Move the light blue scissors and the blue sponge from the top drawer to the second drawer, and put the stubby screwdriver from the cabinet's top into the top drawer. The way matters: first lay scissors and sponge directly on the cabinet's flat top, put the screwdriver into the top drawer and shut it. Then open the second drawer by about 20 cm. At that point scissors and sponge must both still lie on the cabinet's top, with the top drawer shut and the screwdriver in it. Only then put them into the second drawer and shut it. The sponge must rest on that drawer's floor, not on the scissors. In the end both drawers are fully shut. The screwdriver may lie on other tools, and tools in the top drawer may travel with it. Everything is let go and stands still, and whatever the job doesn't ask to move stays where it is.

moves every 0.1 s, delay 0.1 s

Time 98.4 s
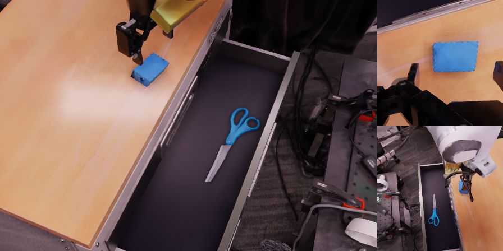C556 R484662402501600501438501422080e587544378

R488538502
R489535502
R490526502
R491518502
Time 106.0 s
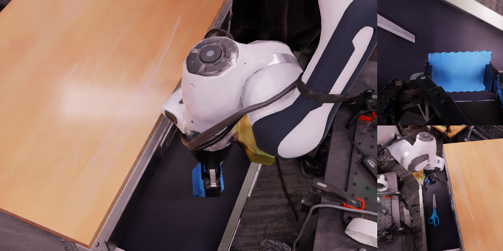C556 R511702353501600499505499400052e579548370

R489538493
R489541493
R489543493
R489542494
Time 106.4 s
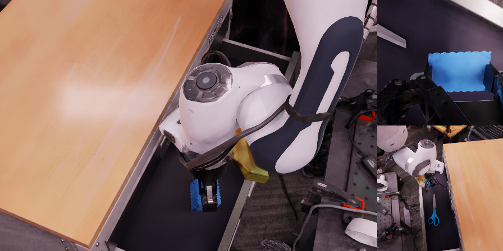C556 R510712351502600499505498400052e571554370

R491539495
R491535498
R491527500
R492520501502501502490
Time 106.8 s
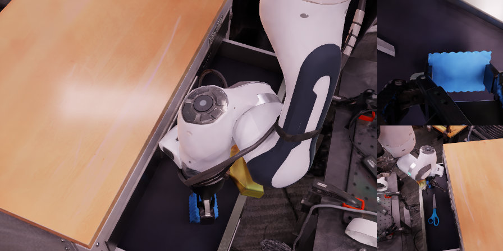C556 R509723349502600498505498400052e563561368

R492513502502501502490
R493509501502501502490
R493505501502501502527
R494504502502500502527
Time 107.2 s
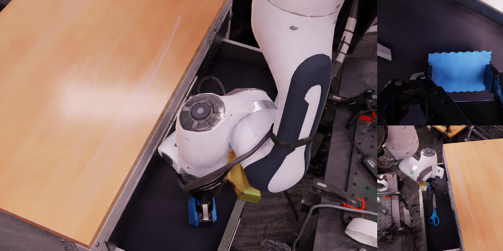C556 R509727349502600498504498400052e560565368

R495504502502500502527
R495503502502500502521
R495503502502501502513
R495502501502501502500
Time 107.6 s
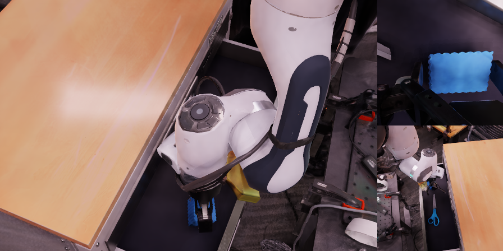C556 R508727350502600499505498400076e560565367

R496502501
R498501500
hold
hold
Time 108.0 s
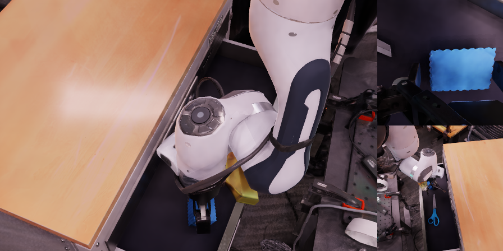C556 R507728350501600500504500400079e560566366

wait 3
R500490500
R500480500
R501462500
R502445500
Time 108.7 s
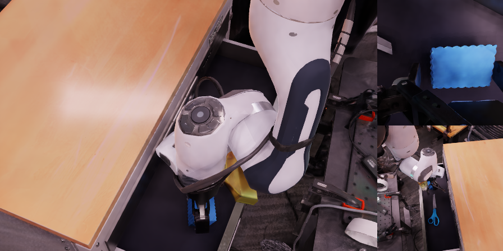C556 R506726350499600500504500400079e562563366

R507435501
R511431503
R515448504
R517466504500498497500
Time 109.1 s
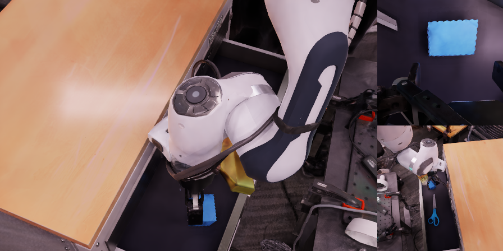C556 R503710349498600501503501400079e569556368

R518483503500498497500
R517492501499499497500
R515495501499499497500
R512495501499499497500
